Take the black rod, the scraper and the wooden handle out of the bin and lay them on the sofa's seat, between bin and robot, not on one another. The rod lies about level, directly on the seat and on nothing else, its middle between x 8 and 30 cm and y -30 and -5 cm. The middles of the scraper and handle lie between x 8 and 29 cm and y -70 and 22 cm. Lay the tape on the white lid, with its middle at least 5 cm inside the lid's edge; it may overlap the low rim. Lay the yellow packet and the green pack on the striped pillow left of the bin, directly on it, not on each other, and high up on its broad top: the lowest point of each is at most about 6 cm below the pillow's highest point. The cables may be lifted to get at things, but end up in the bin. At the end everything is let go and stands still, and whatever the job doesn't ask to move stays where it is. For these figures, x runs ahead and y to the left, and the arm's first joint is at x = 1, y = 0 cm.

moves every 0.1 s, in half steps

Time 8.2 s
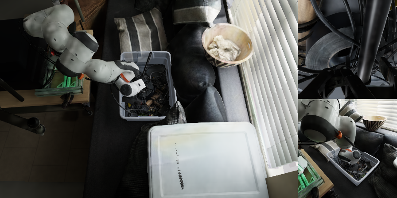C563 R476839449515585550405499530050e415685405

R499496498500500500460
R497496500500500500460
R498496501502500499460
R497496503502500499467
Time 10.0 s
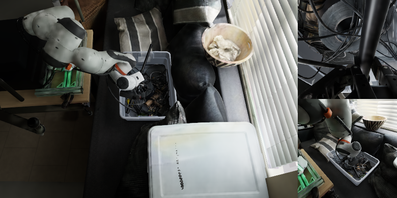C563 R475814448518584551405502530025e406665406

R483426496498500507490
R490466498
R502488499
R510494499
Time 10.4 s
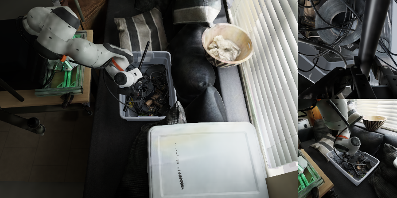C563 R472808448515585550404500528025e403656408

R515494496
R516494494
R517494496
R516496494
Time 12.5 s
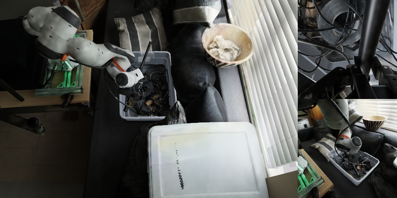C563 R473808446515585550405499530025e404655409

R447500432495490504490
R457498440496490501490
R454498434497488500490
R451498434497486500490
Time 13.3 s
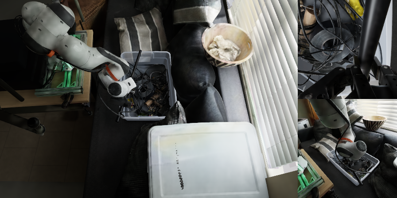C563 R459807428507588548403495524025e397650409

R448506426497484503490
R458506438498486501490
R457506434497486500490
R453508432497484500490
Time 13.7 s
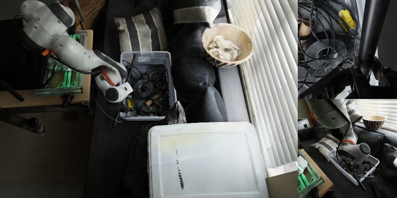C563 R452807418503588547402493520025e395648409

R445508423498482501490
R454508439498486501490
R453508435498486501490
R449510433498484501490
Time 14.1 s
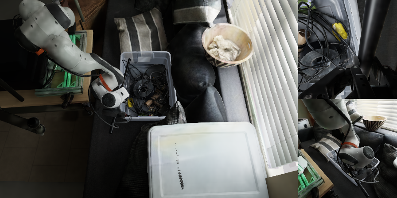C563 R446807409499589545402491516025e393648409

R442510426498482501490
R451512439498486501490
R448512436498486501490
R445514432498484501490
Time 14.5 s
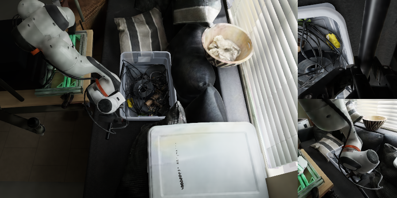C563 R439807400496590544401490512025e391648408

R438516424498482504490
R448516439500484503490
R445530442500484503490
R441544446500484503490
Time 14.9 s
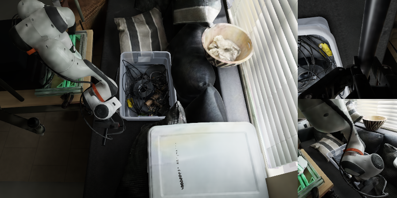C563 R432807390492591541401488507025e389648407

R432560442500482503490
R447558459501486502490
R456582479503488500490
R465604499503488500490
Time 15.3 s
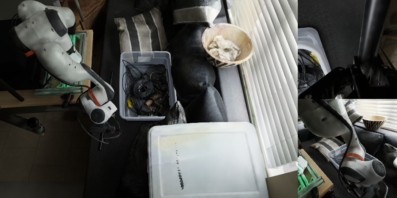C563 R425810385488591540401486504025e389651405

R465624509503488500490
R474610506502490499490
R479614515502490499490
R484616521502490499490
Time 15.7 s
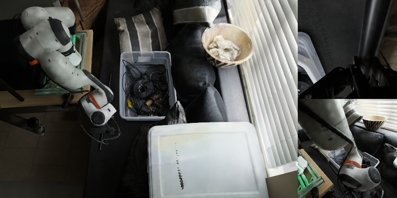C563 R422821387487591540401485503025e390658401

R485622529500490497490
R485604523500492497490
R484610527500492497490
R482612531502492499490
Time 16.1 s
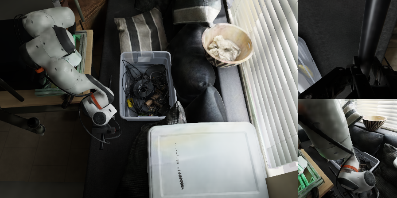C563 R421832391487591541401485502025e393666398

R482612531500492500490
R482606531500494500490
R485600529500494500490
R485590526499494498490
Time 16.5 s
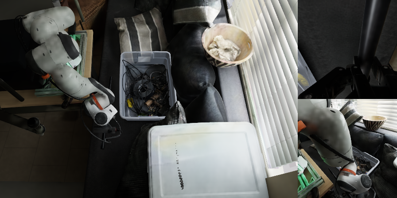C563 R420841395487590541401485501025e395674396

R484580521
R483572520
R483564520
R484560519
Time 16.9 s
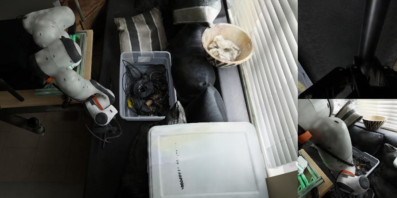C563 R420846396488591540401486501025e396678396

R486560517
R486560514
R486562514
R485558513
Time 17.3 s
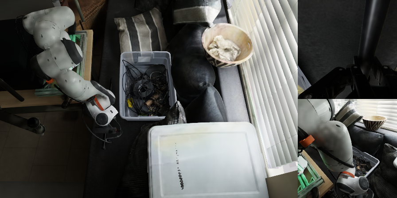C563 R420849396487591540401486501025e396681395

R483552514
R483546514
R485542516
R485540516
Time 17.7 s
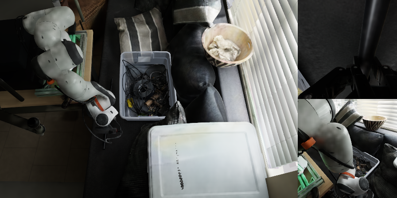C563 R420850396487591540401486501025e396682395

R483540517
R485538516
R490530513
R496518508
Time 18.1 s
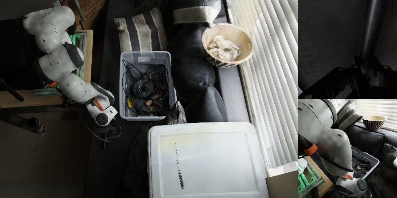C563 R418855398486591540401486499025e396686395

R501504502
R503494497
R503494497
R503494497
R503494497
R503494497
R503494497
R503494497
R503494497
R503494497
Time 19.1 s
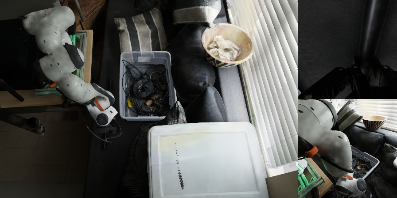C563 R418856398487591539401486499025e397687395

R500494500
R495494507
R493496511
R493496511
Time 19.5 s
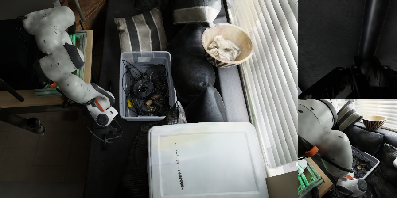C563 R419856397487591539401486499025e396687395

R493496511503500500520
R493496511504500502520
R495496510503500500520
R497496505503500500512
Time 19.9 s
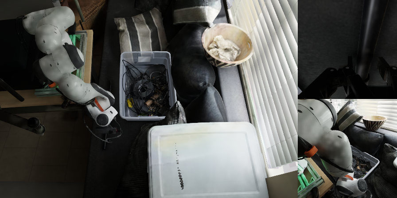C563 R418855398487591540401486499044e396687394

hold
hold
hold
hold
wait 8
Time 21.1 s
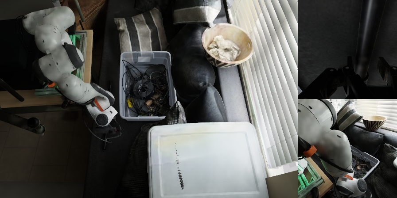C563 R418855398486590541401486499045e396685394

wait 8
R507458484
R512412468
R518368453
R520334449
R511362467
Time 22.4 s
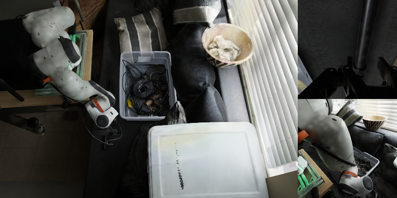C563 R421841390486591540401486498045e394676396

R508360475
R507360481
R524360501497514500500
R541354515494526500500
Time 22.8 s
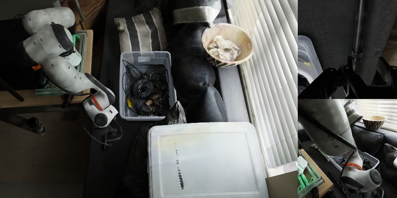C563 R425823386488591540401486501045e391661400

R549384545491538502524
R548414569490546506524
R534448565491538505522
R536474570488540505509
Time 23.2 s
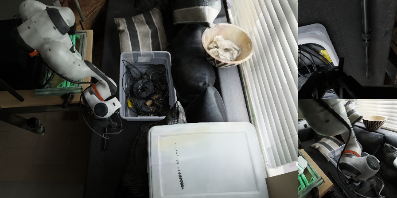C563 R432811393494592539403485519069e391649407

R540488571488544505500
R536492558488540505500
R540492563488540505500
R544488565487544503500
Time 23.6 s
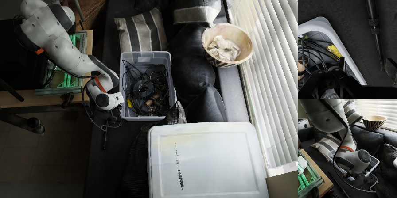C563 R438812404499593536409485537068e394648410

R538486554487538503500
R541484560488540505500
R543482563487544506500
R538482554488538505500
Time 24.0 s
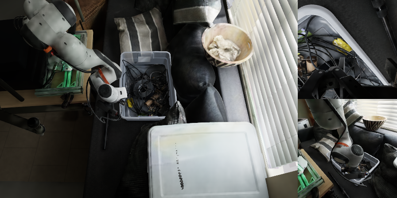C563 R444812413504595532418485555068e399647413

R541482560485540504500
R543482563485544504500
R537482553487540503500
R541484560487540503500
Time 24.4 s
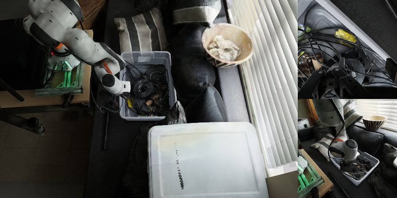C563 R451812423508596527429486570068e406647417

R545484562487544503500
R538486551488538502500
R542488559488540502500
R546490563487544503500
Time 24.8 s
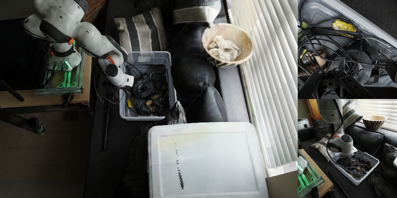C563 R456811432510597521444489582068e413647423

R540492553488540502500
R545496562488540502500
R549498566488544502500
R541500554490538501500
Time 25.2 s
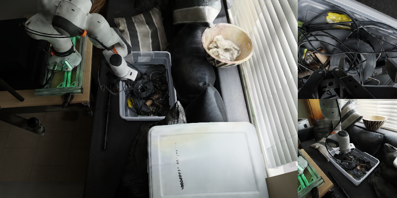C563 R462811442512598514460492591068e420647432

R548508559490538501500
R555516561490542501500
R559522557490542501500
R565538558490536501500
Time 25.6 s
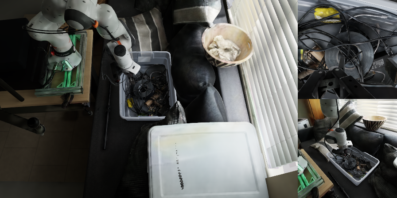C563 R467811452512599509477494597068e427648444

R568552555489532499500
R568562550489530499500
R558558535490526498500
R552560524493520498500
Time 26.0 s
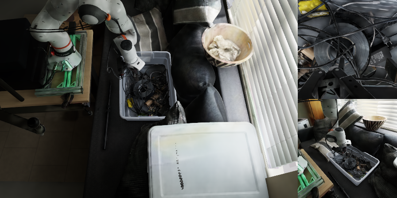C563 R474817462511599504488497599068e435654456

R544556512495516497500
R541552505495512497500
R535546501495512497500
R533542501495510497500
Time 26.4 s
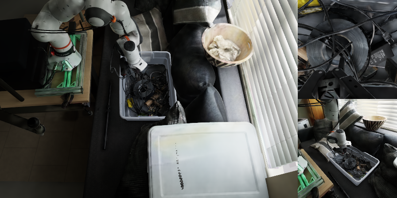C563 R477823464511599504490497600068e439660459

R529534504495510497500
R529530504495508497500
R527526504495508497500
R525526502495508497500
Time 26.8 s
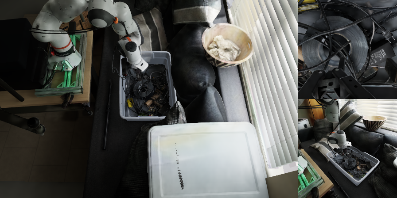C563 R479826466511599503491498600068e441663461

R525526502495508497500
R523522499496508498500
R520518499496508498500
R519514497496508498500
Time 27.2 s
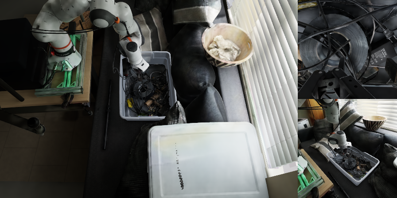C563 R480828466511599502491499600068e442665463

R516512497497508497500
R514510498497508497500
R513510497497508497500
R513510497497506497500
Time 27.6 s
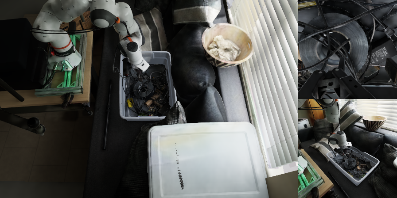C563 R481828466512599502493499600068e442666463

R509508498
R504506499
hold
hold
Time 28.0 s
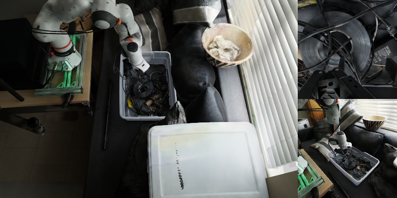C563 R482830466513599501495500600068e443668463

R501496502
R501494502
R500494500
R498494501
R498494501
R498496501
R498496501
R498496501
R502524499
R504552499
R507572499
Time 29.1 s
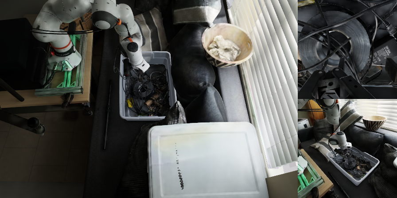C563 R482831466513599501495500600068e443669464

R509576498
R510578497
R510572497
R513562497
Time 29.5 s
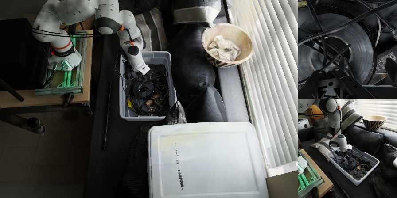C563 R482840467512599500497500600068e445677463

R513554497
R513546497
R513538497
R510536497
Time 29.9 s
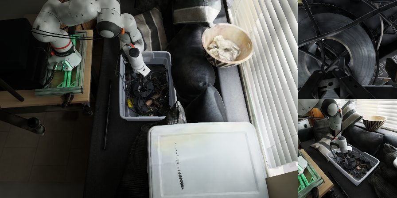C563 R483844467512599500497500600068e446682463

R509536495
R507538496
R506536495
R505532493
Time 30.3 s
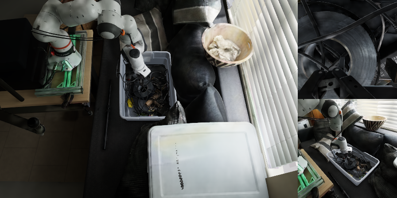C563 R484846467512599500497500600068e447684463

R505528493500494500500
R503524495500494500500
R503522495500494500500
R502522493500494500500
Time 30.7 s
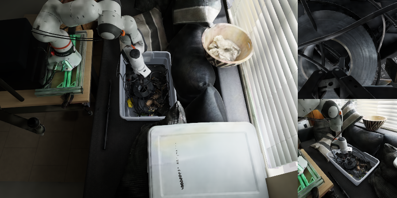C563 R484847467513599500497500600068e447685463

R500522494500494500500
R500520494
R500516494
R499510496
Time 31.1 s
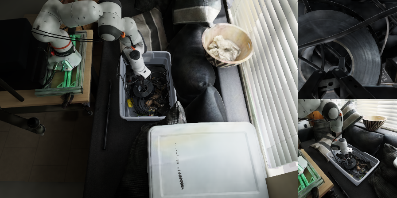C563 R484849466513599501495500600068e447687463

hold
hold
R501496502
R501494502
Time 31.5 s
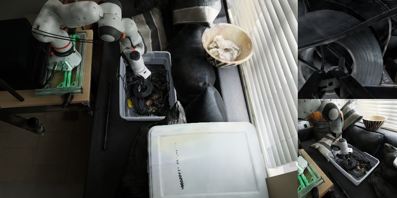C563 R484850466513599501495500600068e447688462

R500496503
R500496503
R500496503
R500496503
R500496503
R500496503
R500496503500500500460
R500496503500500500460
R498496501500500500460
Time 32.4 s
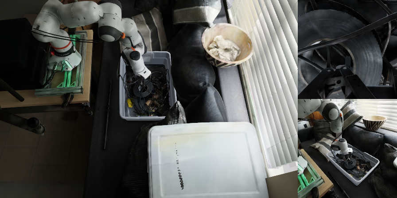C563 R484850466513599501495500600047e447688462

R498496501500500500460
R500496500500500500460
R500496500500500500460
R500496500500500500460
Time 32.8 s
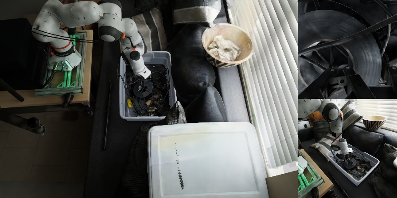C563 R484850466513599501495500600043e447687461

R500496500
R500496500
R500496500
R500496500
R500470506514500501490
R498444513528500502490
R496418527541500505490
R496394538548498504490
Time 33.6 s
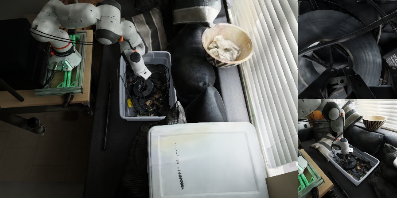C563 R485846469512599512496488599043e445684454

R493394556539498503490
R487402571527496501490
R482420581517496501490
R480416591507496502490
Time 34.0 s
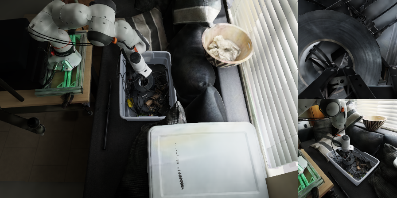C563 R485834478512595528495472596043e441674445

R480404591
R487378556494502502490
R494354524486504502490
R498338491480504501490
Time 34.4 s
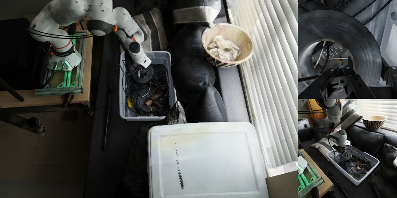C563 R484822488511596527493474596043e439663454

R498328470476506499490
R495364473482506500490
R493404482489508499490
R488446492496508501490
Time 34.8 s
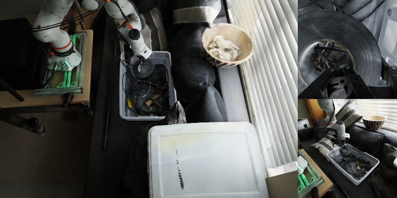C563 R484805485512598519492482598043e431645468

R489478491498508501490
R495492488500508503490
R502492490500508500490
R507490496
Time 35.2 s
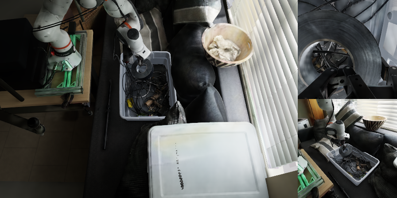C563 R482805484510598518494483598043e429643469

R510488502
R510488505
R510488505
R507490505
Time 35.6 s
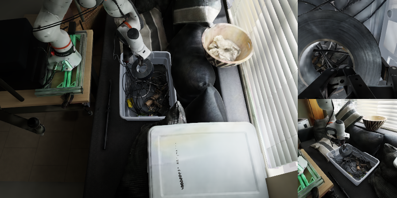C563 R483803484511598518495483598043e429643469

R504494505
hold
hold
R497504500
R497504500
R497504500
R497504500
R497504500
R497504500
R497504500
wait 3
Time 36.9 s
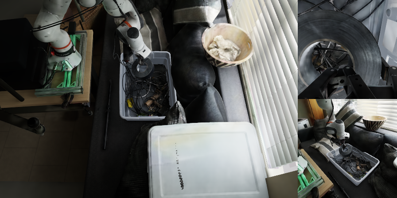C563 R483803484512598518495483598043e428642469

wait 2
R505476459497492503490
R509452421494486505490
R516426386491480508490
R521400370488480508490
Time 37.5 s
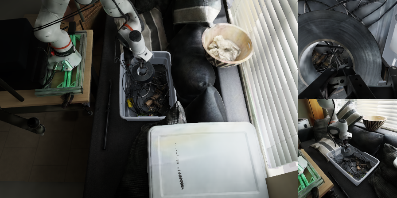C563 R484800473507598516490485598043e426639470

R522386371488480508490
R517386378488480508490
R512392382488478508490
R512398382489478509490
